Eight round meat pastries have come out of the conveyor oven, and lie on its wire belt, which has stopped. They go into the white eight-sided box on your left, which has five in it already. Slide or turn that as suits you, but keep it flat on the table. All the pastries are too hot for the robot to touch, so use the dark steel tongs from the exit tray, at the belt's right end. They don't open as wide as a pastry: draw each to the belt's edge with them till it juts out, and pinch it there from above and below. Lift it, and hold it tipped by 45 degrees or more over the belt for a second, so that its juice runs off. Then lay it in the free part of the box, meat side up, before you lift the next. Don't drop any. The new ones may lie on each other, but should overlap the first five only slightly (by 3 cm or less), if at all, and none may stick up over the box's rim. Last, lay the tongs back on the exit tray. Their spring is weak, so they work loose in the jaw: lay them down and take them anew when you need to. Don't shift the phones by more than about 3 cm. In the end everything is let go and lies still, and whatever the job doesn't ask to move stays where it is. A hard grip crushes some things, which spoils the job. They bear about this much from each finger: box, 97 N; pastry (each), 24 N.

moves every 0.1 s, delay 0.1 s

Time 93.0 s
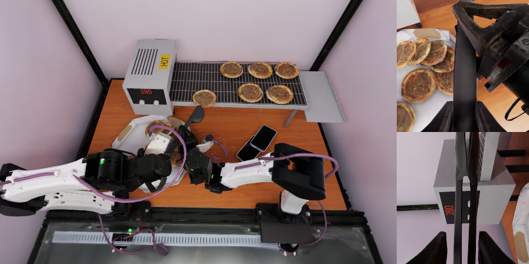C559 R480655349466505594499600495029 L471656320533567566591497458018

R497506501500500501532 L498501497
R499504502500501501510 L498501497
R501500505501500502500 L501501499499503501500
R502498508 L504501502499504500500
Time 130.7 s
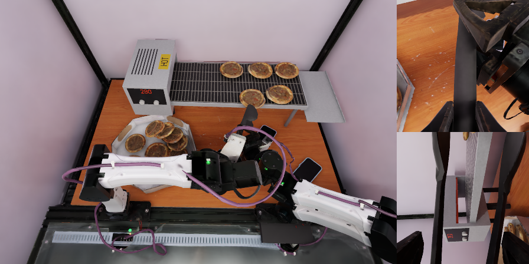C559 R531659349461506592501600493065 L524656320531567568592496462018

R503492511504499504490 L510509510
R501494508503498503490 L508511507
R501494506503498504490 L506512506501502502500
R501496507503498503490 L505515506500502502500
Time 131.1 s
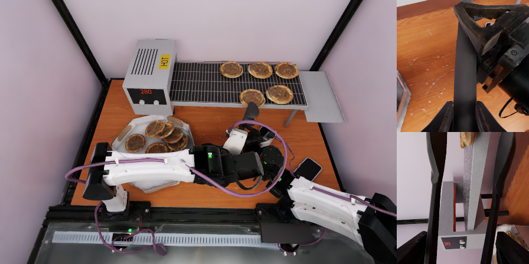C559 R533660353463507593501600493054 L525657323531567567592495462018

R500497506502498503493 L505515506500502503500
R501496506502499502500 L505513507
R502495507502500502500 L505510507
R502494506502500503500 L504509507
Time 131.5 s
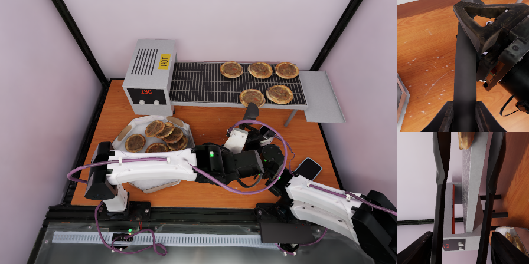C559 R534662355463507593501600493046 L526659325531567567592495462018

R501493505502499503500 L504508505
R501492503503499503500 L503507504
R500491502503499503500 L502507503
R500492502503499503500 L502507502
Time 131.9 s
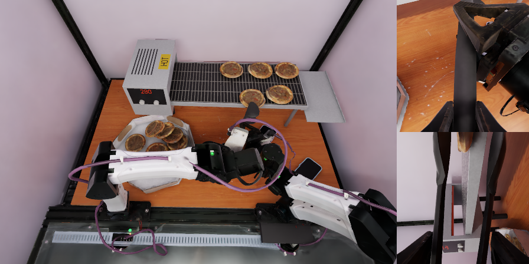C559 R535662356463508593501600492046 L527659326531568567592495462018

R500492501503499503500 L502507502
R500492501502500502500 L502507502
R499492501502500502500 L502507501
R499493500 L501507500
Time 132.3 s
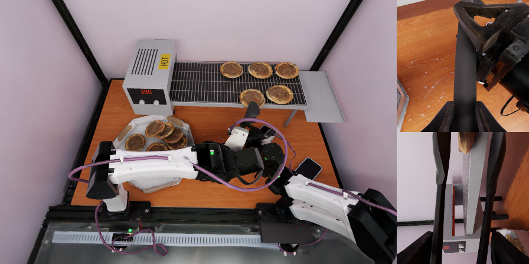C559 R535662356463507593500600493046 L527659326532567567592495461018

R499493500 L501506500
R499493500 L500505500
R499493500 L499502500
R499494500
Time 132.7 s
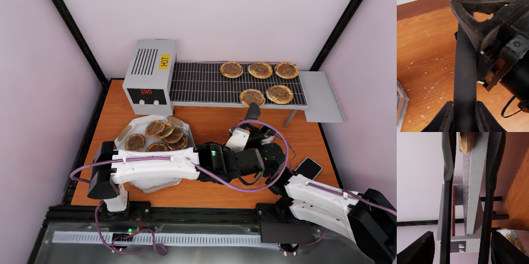C559 R535662356463507593500600493046 L527661326531567567592497460018

R499494500
R499494500
R500494501
R500495501
R500496501
R499496501
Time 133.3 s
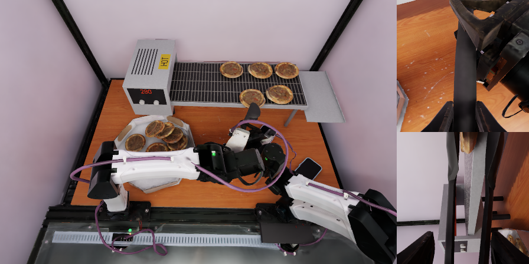C559 R535661356463506593500600494046 L527661326531567567592497460018

R500497501
R500497501
R499497501
R499497501
R500498501
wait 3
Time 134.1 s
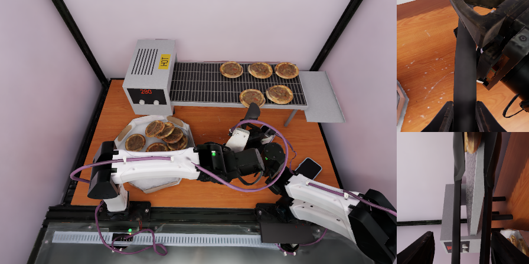C559 R535660356463505593499600495046 L527661326531568567592497460018

hold
R500501500500500500495
R500501500500500500495
R500501500500500500490
R500502500499500500490
R500503500499500500490
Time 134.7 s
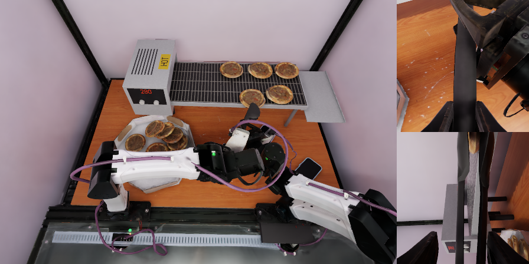C559 R535659356463504593499600495038 L527661326531568567592497460018

R500502500499500500490
R500502500499500499490
R500502500500500499490
R500502500500500499490
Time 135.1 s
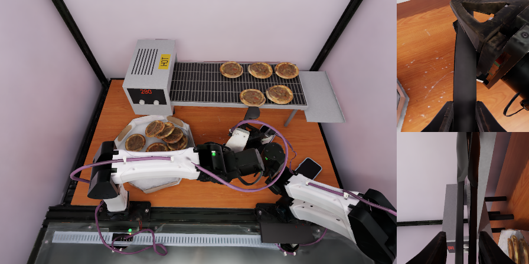C559 R535660356463505593498600495024 L527661326531568567592497460018

R500500500500500500490
R500499500501500500492
R500498499501500500493
R500499499501500500495
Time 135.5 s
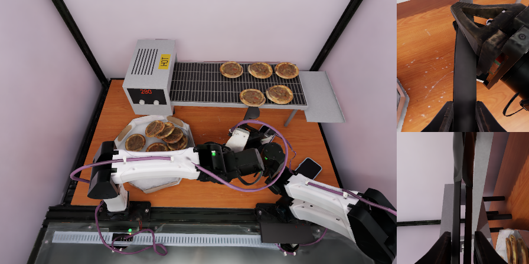C559 R535660356463505593499600494017 L527661326531568566592497460018

R501499500501500500495
R500499499500500500505 L498497497501499500514
R500500499 L495494494501498500506
R500497500498498497500 L490483487501503502524
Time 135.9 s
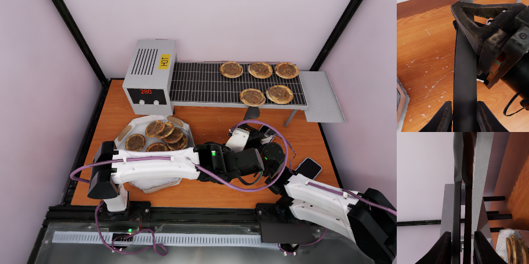C559 R535660356463505593499600494017 L527661326530568566592498461024

R501495501496497494500 L488469481502507502516
R501496501495497493500 L489465481503509501513
R502487503494495490500 L486452476503515500506
R503484505492494486500 L483444474504520501506
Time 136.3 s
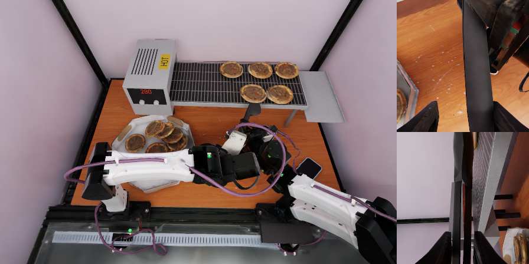C559 R535654356461502592497600496017 L522658322530570565590502457044

R501488505490491481500 L477452475504523505505
R498494502490488479500 L473463476504525507500
R492510499488485475500 L467483480503526512500
R489521498485483472500 L463502481502527516500
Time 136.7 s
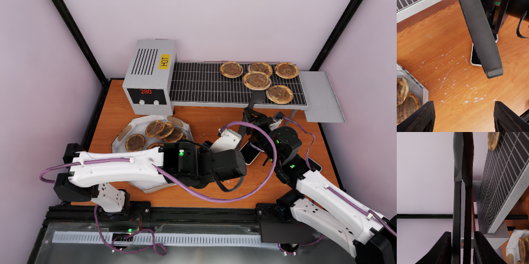C559 R536641359456506590506600497017 L515645316540569560581504441050

R491524497487487477500 L474510485502521515500
R492520497488487478500 L474512485502521514500
R493517497489487478500 L473511485502522514500
R496515498490489482500 L478510488502518511500
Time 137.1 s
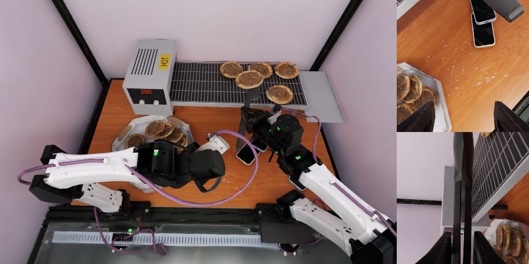C559 R533642359448521583525597491017 L503648313541575552567515427050

R496509500491489481500 L474506487502520511500
R496510498490487479500 L472507486502522512500
R495507500489485476500 L465513484501525516500
R495504500489484475500 L460513483501527517500
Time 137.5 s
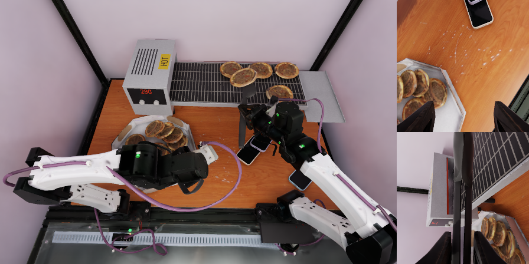C559 R531640360444533576540591490017 L493651309541579546551522417050

R496505499489484475500 L460513483501527517500
R496508497488483474500 L459515483501528518500
R497509496487483474500 L458516484502527519500
R498509496486483474500 L458517484502528519500
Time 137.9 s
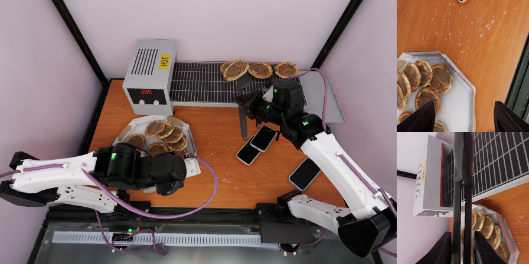C559 R528635364442547567558581493017 L480654305538585537526528408050

R499509495486484475500 L459516485501526519500
R500510493486485476500 L463515486501525517500
R502513490486488479500 L471512488501521515500
R502513488487489482500 L476511489501518513500
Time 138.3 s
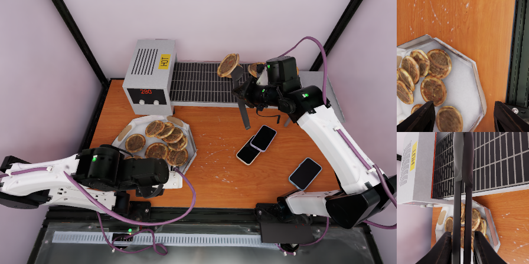C559 R525630367445561557573568498017 L467658302532590530502531405050

R502513489488491485500 L481509491500516511500
R502511490489492486500 L484508492500514509500
R501510491491493488500 L487506492500512508500
R501510490491494489500 L489505493500510507500
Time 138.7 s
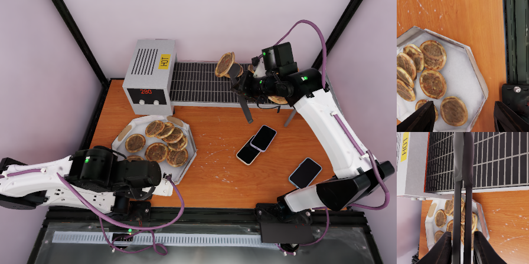C559 R525629368448568551580561501017 L460660301527592527488531406050

R502513488492495491500 L493504494500508505500
R502512490492496492500 L496504495500507504500
R502511491493497493500 L497503496500506503500
R500508494494497494500 L498502496500506503500
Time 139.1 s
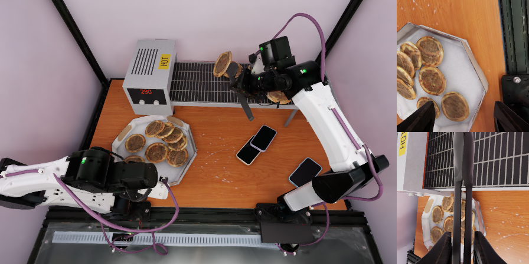C559 R524628368448571548582558503017 L457661300525593526482531406050

R500508494494497494500 L499502496500505502500
R501510492494498495500 L500502496500505502500
R502512491493498495500 L501502497500504502500
R503514489493499495500 L502501497500504502500
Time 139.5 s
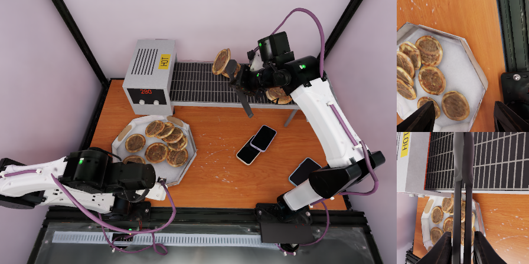C559 R523626370449571548582556504017 L456661300526593526480531407050

R503514489493499495500 L503501497500504501500
R503513490493499495500 L503501497500504502500
R503513490493499496500 L503501498500503501500
R503512491494499496500 L503501499
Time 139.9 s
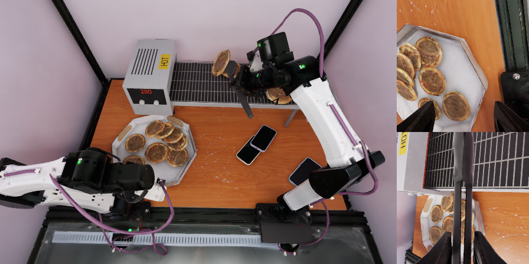C559 R523627369449573546583556504017 L456661299526593525478531407050

R503510493495499497500 L502500499
R502506495497499498500
R501504497
hold
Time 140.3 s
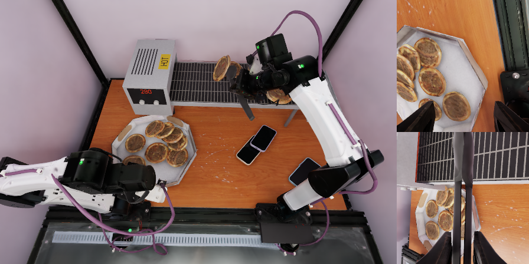C559 R524630367451576543585553502017 L456661299525594525476531408050

hold
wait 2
R489500490499495505500 L508496499497500499500
R478501478497489509500 L514492498495500498500
R476501475497488511500 L516491497495500497500
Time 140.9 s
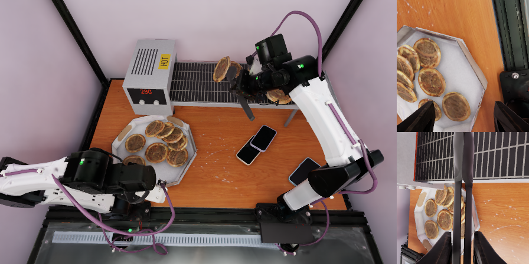C559 R523630366451577541585553502017 L456661299524594524476530408050

R472501467496485513500 L521485498494500494500
R471497464496485515500 L523481499494500492500
R469498461495484517500 L525478500493499491500
R466501459493483518500 L528478500493499491500
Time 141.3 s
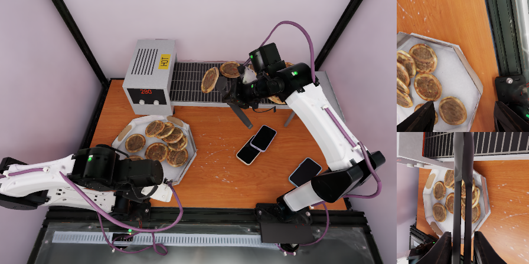C559 R516634358440575529580560509017 L461659298524595518476524406050

R466505460491484517500 L529479501493500492500
R467508461489484517500 L529479502493500491500
R467510463487485516500 L529478503494500491500
R468512464485485516500 L529479503494501490500
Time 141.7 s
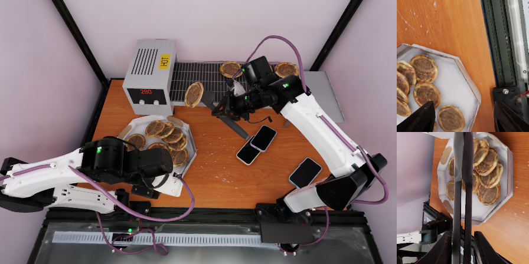C559 R507638347429570513571569515017 L468656298526596512478518404050

R469514465484486515500 L529477504494501490500
R469516466483486514500 L529478506494501490500
R469520468481487513500 L530478507494501490500
R469523469480487512500 L529479507495501489500
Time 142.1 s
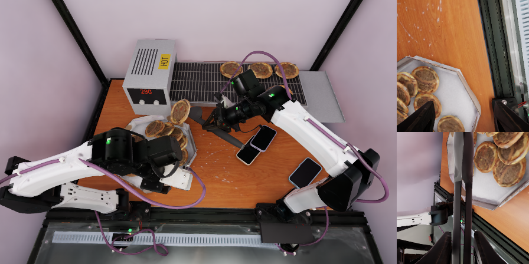C559 R500644338423564497563576514017 L475653299530595508479514403050

R470527471478487511500 L529478508495501489500
R471530471478487510500 L529478509495501489500
R472528471478487510500 L530477511495501488500
R472527470478487510500 L531478512495501488500
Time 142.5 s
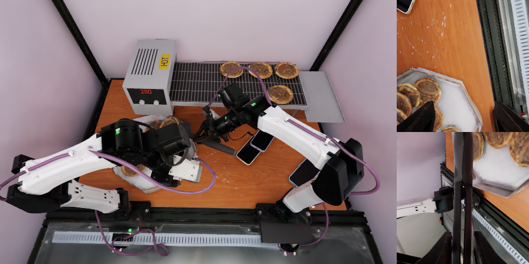C559 R491654330421556476557582507017 L483649302535594502481510402050

R473526468478486510500 L531477514496502487500
R475527467478486510500 L533476516496502487500
R478525467478486510500 L532477517496502487500
R482526472482489508500 L531492518496503489500
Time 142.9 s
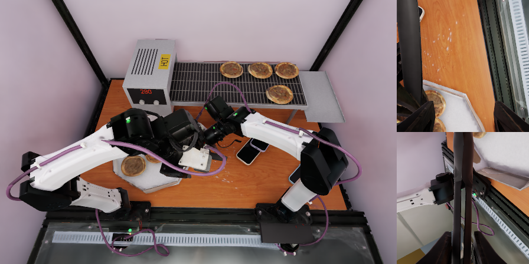C559 R484663324422549461553585500017 L490647305540591498481506402050

R485527478485491507500 L529508518495503492500
R490520483489494506500 L524513515495503494500
R494518485490495505500 L521524512495502496495
R497514486491496504500 L519527509496502497495
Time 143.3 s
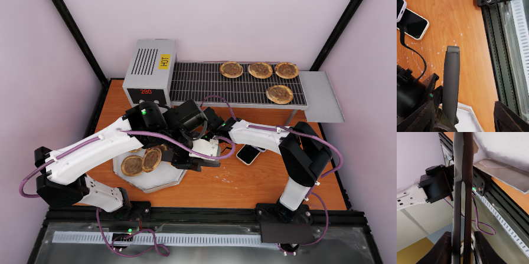C559 R478674319423542451550586495017 L498649311544589493481502402049

R498512486492497504500 L517528508496501497500
R500510486492497503500 L515518508497501497500
R502507484492497502500 L514513504498500496500
R503503485492497502500 L512510500499500495500
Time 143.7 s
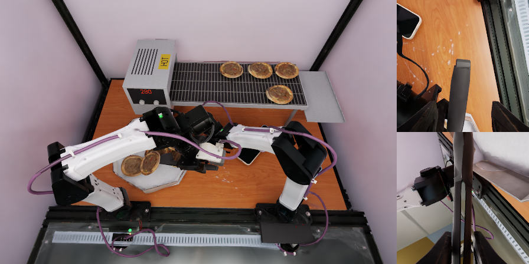C559 R476679317423540451549587495017 L501659312542590490480498402046

R504502485492497502500 L511510496499500495500
R505502485492497501500 L509507496499500496500
R505501485492497501500 L509502495500500495495
R505500485492496501500 L508501495499500496495
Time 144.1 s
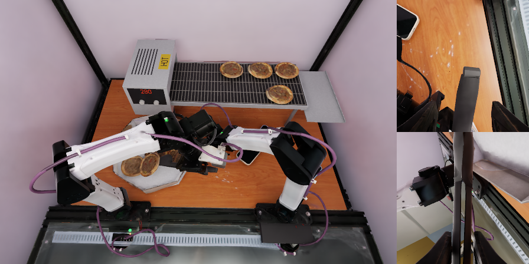C559 R475680316423539450548588494017 L503663312542590489480498402045

R506500485492496501500 L506503494499500497500
R506500485493496500500 L504502494
R507501485492497500500 L504503494
R507501485492497500500 L503502496
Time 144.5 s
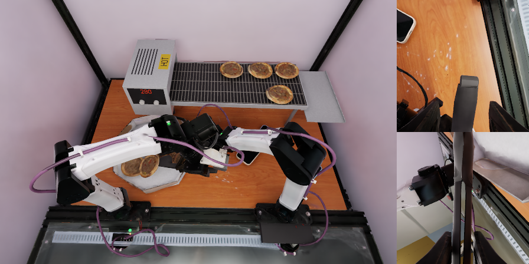C559 R475680315423539450548588494017 L504666311542590488479498402041

R507501486492497500500 L503498498499499497500
R506499488493497501500 L503495499500498497500
R506497489494497501500 L503494499500499497500
R506498489494497501500 L503494499500499497500
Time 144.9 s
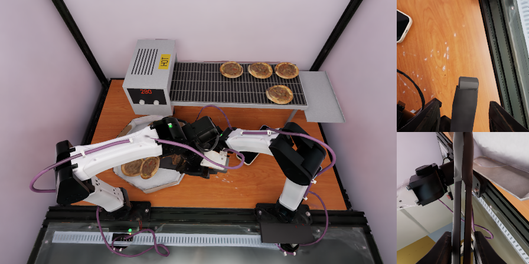C559 R475681315423539450549587493017 L504667310542590488479497402041

R506498488493497501500 L502494500500499497500
R506497489494497501500 L502494500500499497500
R504495492495497502500 L501494500
R503495493496498501500 L500495499
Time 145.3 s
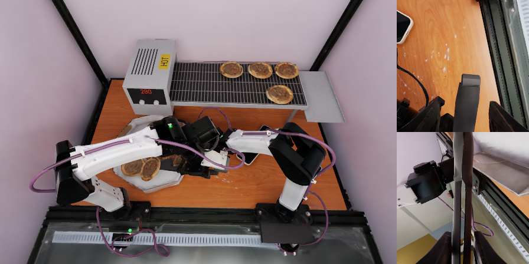C559 R476681313423537448549587491017 L505667310543590488479497402041

R501496496 L500496499
R501497498 L500498499
R500497500
R500497502
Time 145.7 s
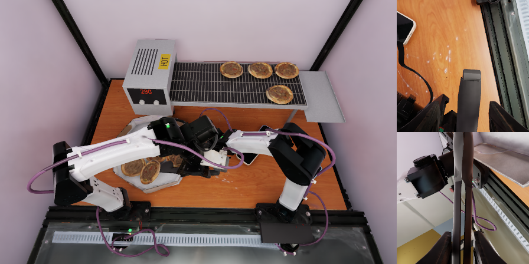C559 R477681311424535445548587489017 L505666310544589489480498402041

R500498502
hold
hold
hold
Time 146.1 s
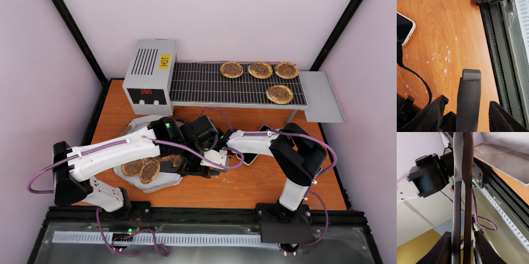C559 R477680311424535445548587489017 L505666310545589489479498402041

hold
L500502500
L500502499501501500500
L500502498
L500503497501502500500
L500502497
L500500498
hold
